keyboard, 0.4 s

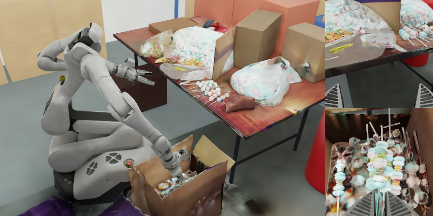R 108 1341 1253, 33 92 21, 53 0 -85, 16. L -70 1049 1879, 92 35 14, 14 2 -99, 119. Camera 1674, 0 56 83, 100 0 0

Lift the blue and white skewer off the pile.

R> d5 r41 w14 k1 e6 j4
